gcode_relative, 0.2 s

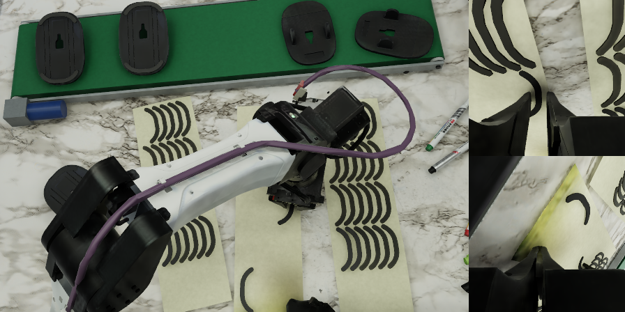R 107 -1 15, 26 62 -74, 49 58 65, 0. L 276 -3 17, 20 -3 -98, -18 -98 -1, 17. Camera 4 0 852, 38 10 -92, 4 -99 -9

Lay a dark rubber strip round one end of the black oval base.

T2 G91 G1 X1.3 Y0.5 Z0.8 A0.1 B-0.1 C0.0 S15.9
